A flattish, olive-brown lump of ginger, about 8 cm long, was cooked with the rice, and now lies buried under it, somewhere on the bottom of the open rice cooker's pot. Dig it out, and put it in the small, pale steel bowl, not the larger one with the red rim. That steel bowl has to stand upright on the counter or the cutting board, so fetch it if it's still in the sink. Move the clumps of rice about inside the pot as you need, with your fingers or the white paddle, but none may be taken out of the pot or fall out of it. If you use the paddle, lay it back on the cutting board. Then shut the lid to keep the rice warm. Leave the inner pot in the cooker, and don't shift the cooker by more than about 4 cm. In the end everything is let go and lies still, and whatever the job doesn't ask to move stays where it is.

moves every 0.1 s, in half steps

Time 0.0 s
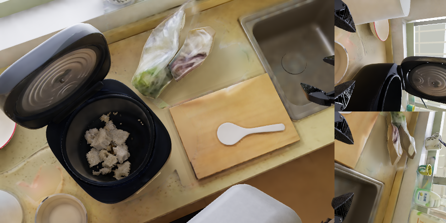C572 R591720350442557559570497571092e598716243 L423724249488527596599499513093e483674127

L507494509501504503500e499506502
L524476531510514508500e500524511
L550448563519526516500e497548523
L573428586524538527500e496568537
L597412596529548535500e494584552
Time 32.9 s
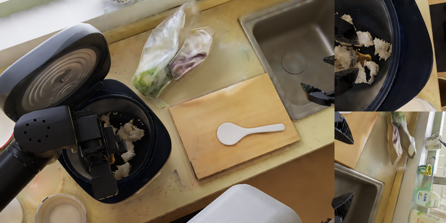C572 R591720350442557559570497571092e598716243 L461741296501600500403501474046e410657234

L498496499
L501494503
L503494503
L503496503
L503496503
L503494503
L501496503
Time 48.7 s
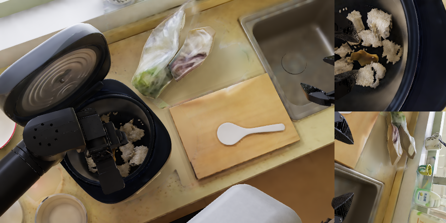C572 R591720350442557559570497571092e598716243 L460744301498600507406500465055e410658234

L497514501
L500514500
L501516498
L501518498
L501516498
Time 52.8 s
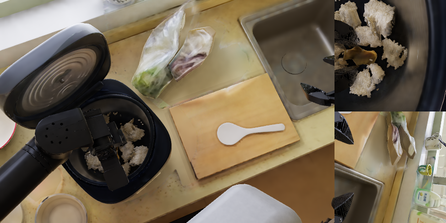C572 R591720350442557559570497571092e598716243 L460753304497600506408500462039e413662237

L503500499500500500463
L503480497
L505458498
L506444502
L504442506
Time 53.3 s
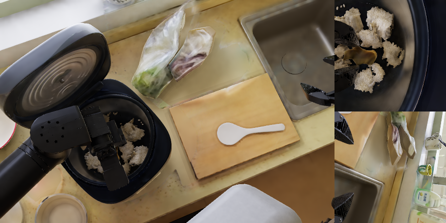C572 R591720350442557559570497571092e598716243 L460746302497600505408499462037e412659236

L504422500
L504402495
L502388494
L501384492
L504382491
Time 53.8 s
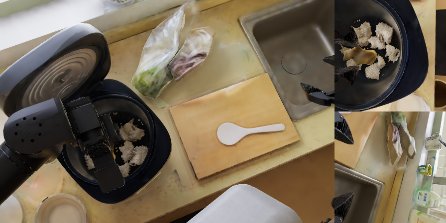C572 R591720350442557559570497571092e598716243 L461722299497600504408499462037e408651233

L504382491
L501428498
L500474506
L502496501
L502496501
L502496501
L499496502
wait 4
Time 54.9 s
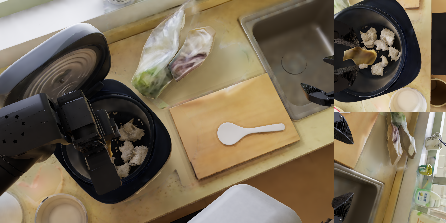C572 R591720350442557559570497571092e598716243 L461710298497600506408500462037e407646230

L488500493501502498490e493508486
L455500473502504494490e477526450
L409502448504504495490e464542408
L369504425506504502490e463540375
L351504409506504511490e471526365
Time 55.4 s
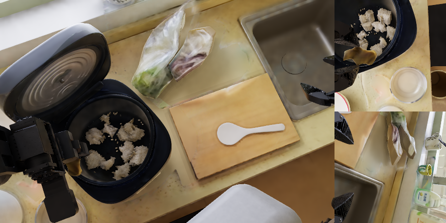C572 R591720350442557559570497571092e598716243 L440710286497599510406500467037e401652213

L362500409504502517490e482508380
L407498436501500513490e491498421
L464500472500500506490e498498469
L494502493
hold
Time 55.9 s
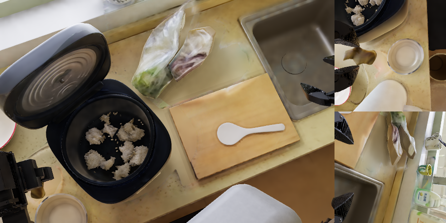C572 R591720350442557559570497571092e598716243 L424709276489599511406493467037e399653198

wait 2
L502514496e501504498
L505544493499506497490e502514494
L509580484498512495490e503526488
L511610468494514493490e505534483
L513626447489514491490e506538479
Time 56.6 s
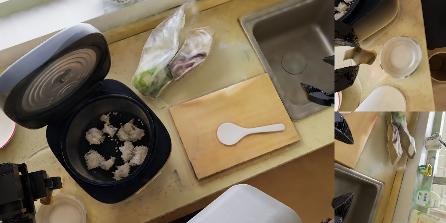C572 R591720350442557559570497571092e598716243 L426727272493599511403496476037e399658195

L513630430485516489490e508538475
L513618421484516491490e508532475
L513592425484512491490e506524479
L510556448490506494490e505514487
L503524477e502506494
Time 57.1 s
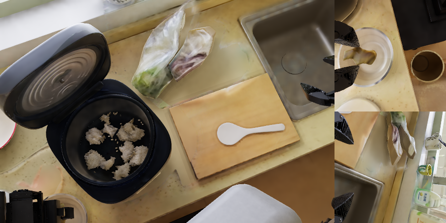C572 R591720350442557559570497571092e598716243 L428750257500600500401500487037e401664191

L500506494
hold
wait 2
L500520500
L498540499
L501538498
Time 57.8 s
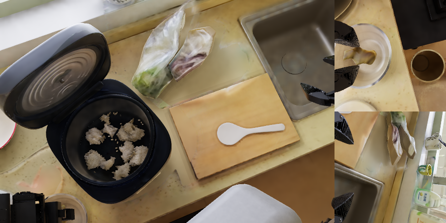C572 R591720350442557559570497571092e598716243 L428755256500600501401500487037e402666191

L503528499
L502522501
L504522500
L503522499
L503524499
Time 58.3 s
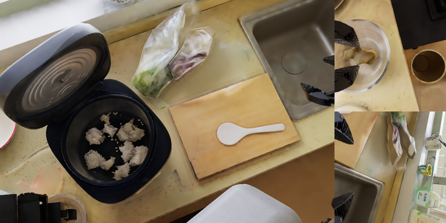C572 R591720350442557559570497571092e598716243 L428760256500600501401500487037e402668191

L503514499
L504506500
L502502501498500499514
L502502501498500499511
L501500503500500500509
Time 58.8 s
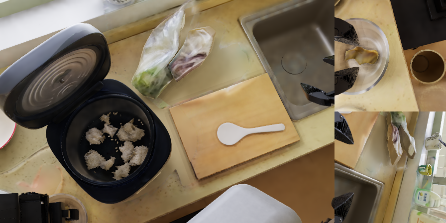C572 R591720350442557559570497571092e598716243 L428762256500600500401500487045e403669192

hold
hold
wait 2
L500462500
L500424500
L497402501
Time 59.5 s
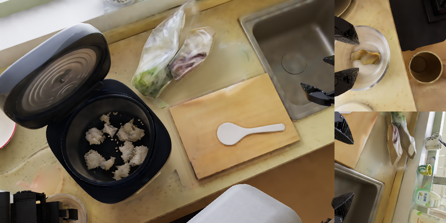C572 R591720350442557559570497571092e598716243 L429752256501600499401501487047e402665191

L500396500
L501392498
L504390495
L501436498
L497482503
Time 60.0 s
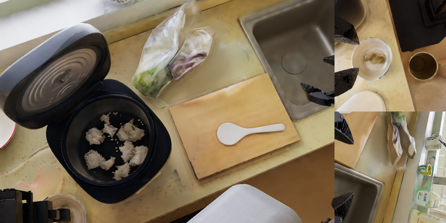C572 R591720350442557559570497571092e597716243 L430730255501600500401501487047e400657188

hold
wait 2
R487498505501496503500e498500506
R453490520504488506500e494500519
R402478538507476514500e488500540
R357462550511464520500e481496562
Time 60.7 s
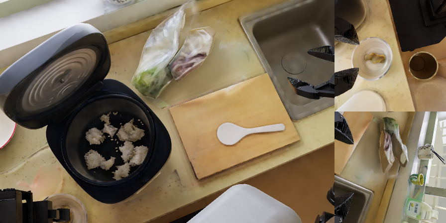C572 R577717355432550553561499579092e596716249 L430730255500600500401500487047e400657188

R322444550514456523500e475492576
R294426544516448524500e471486587
R279412529518444525500e469476597
R276402510518442525500e466468599
R283398487517442522500e466458600
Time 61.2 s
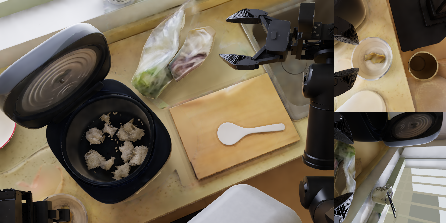C572 R523696361405525518518495598092e588711271 L430730255500600500401500487047e400657188

R299400470514444519500e466450599
R323408458512448513500e469442593
R348420453509454510500e472438586
R374432455506462507500e476436574
R399448461506468502500e481438563
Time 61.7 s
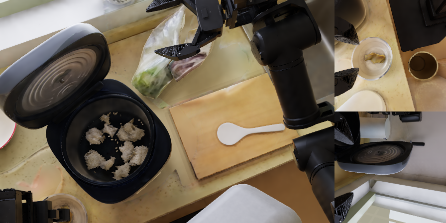C572 R483675350403513479477487596092e581697292 L430730255500600500401500487047e400657188

R422460468504476500500e483444553
R442472478503484499500e488452540
R462482487501488498500e492464529
R480492496501494498500e495476517
R492496499e497490507
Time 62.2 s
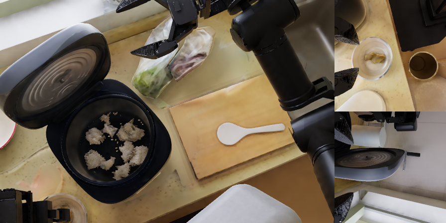C572 R472669346406514468466486593092e579688300 L430730255500600500401500487047e400657188

hold
hold
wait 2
R488502497
R479504494
R472504489
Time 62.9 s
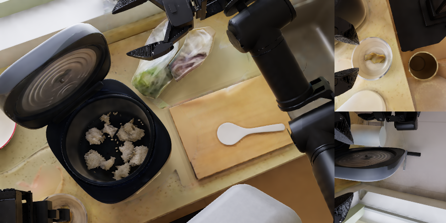C572 R470670345406514468466485593092e578688300 L430730255500600500401500487047e400657188

R471504491
R471504491
R471504491e495490507
R472504489e497490507
R474506489
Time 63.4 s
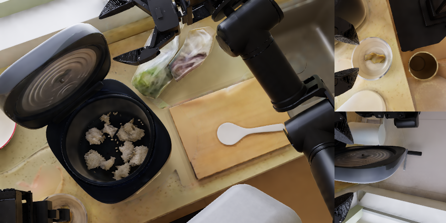C572 R462671343406514468466486593092e576687300 L430730255500600500401500487047e400657188

R472504489
R471502491
R471504491
R471504491e493488508
R482504486504496502486e506490507
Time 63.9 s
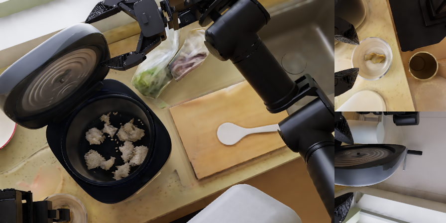C572 R455672340406513468466485593091e573686301 L430730255500600500401500487047e400657188

R495506485510496502486
R511506489514498503476
R523506490514498503482
R528506490514498503478
R527504487513498505485
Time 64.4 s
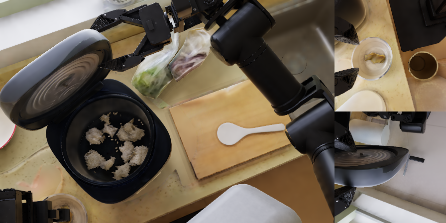C572 R458672338407514467465474590064e577688300 L430730255500600500401500487047e400657188

R525506486513498505487
R526510485516498504493e533506494
R524510484516496502492e533506494
R523512481516496502495
R521510480516498504495
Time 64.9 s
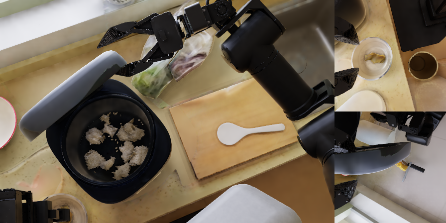C572 R465674333407515467464458583049e585690298 L430730255500600500401500487047e400657188

R522512483516498504500
R521512485516498504500
R522512483516498504500
R522512483516498504500
R519512484516498504500
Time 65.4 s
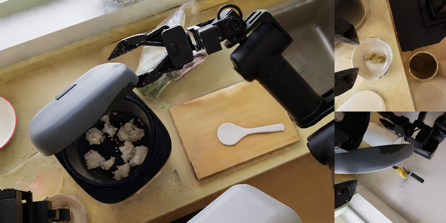C572 R470677328407517467463445575047e591693294 L430730255500600500401500487047e400657188

R519512486516498504500
R519512486516498504500
R521514487516498504500
R521514487516498504500
R518514488516498504500
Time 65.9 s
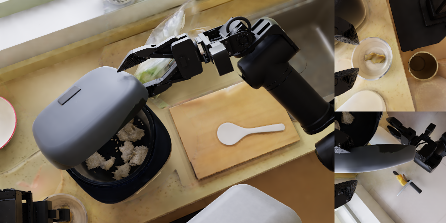C572 R474681324408518467463435566047e595695292 L430730255500600500401500487047e400657188

R518514488515498506500
R518514488515498506500
R518516488516498504500
R517516490516498504500
R517516490514498503500
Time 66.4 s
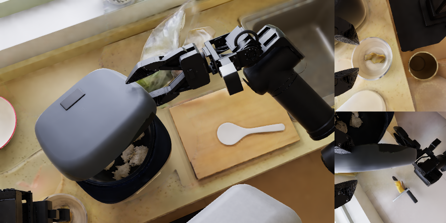C572 R479686319408520466464423553047e599697288 L430730255500600500401500487047e400657188

R516516492513498505500
R516516492515498506500
R516520492514500503500
R516520492514500503500
R515518491513498505500
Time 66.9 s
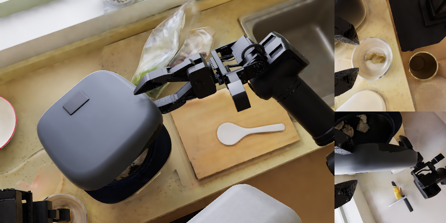C572 R482691316408521467465417543047e602698286 L430730255500600500401500487047e400657188

R512518492513498505500
R510520491513498505500
R510520491513498505500
R510520491511498505500
R510518491511498505500
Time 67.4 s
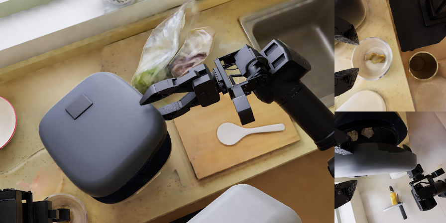C572 R486698313408522467467410530047e603700283 L430730255500600500401500487047e400657188

R509518493513498505500
R507520492513498505500
R507520492511498505500
R507520492511496505500
R505520493513496505500
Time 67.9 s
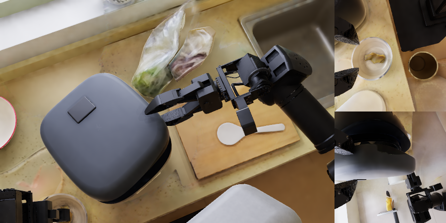C572 R488704310409524467469406517047e603701281 L430730255500600500401500487047e400657188

R505520493513498505500
R504520495511498505500
R505520493511498505500
R506520496513498505500
R508520497513496505500
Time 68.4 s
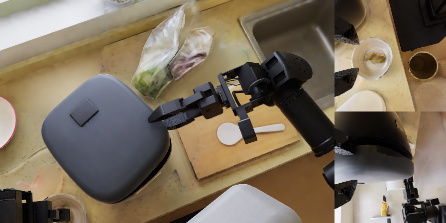C572 R489711308409525467472404505047e601703280 L430730255500600500401500487047e400657188

R513512501507498505500
R517506507
R522502509
R523502512
R523498512
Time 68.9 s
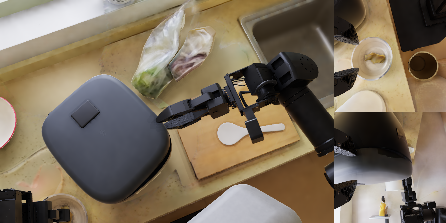C572 R494713309409524467473404503047e602703280 L430730255500600500401500487047e400657188

R524500510
R526496511
R528494511e526482511
R535478514e537472515
R541466517
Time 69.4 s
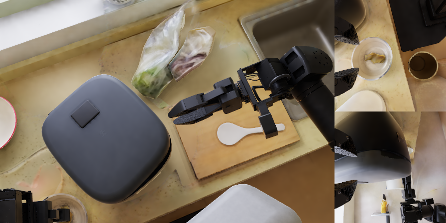C572 R502710312408524467474404504047e609698282 L430730255500600500401500487047e400657188

R551438519
R560420522
R538450513
R510490502
R499504497
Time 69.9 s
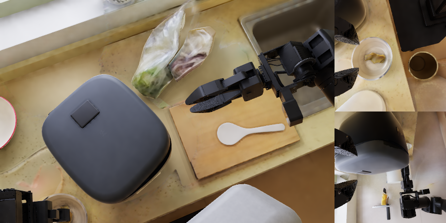C572 R510698316408524467474404503047e617690285 L430730255500600500401500487047e400657188

hold
hold
hold
hold
hold
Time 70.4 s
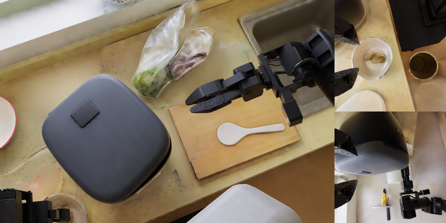C572 R510698316409524467473404503047e617690285 L430730255500600500401500487047e400657188

hold
hold
hold
hold
hold
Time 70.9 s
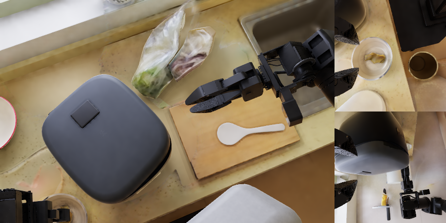C572 R510698316409524467473404503047e617690285 L430730255500600500401500487047e400657188

hold
hold
hold
hold
hold
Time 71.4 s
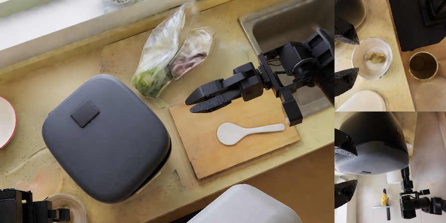C572 R510698316409524467473404503047e617690285 L430730255500600500401500487047e400657188

done
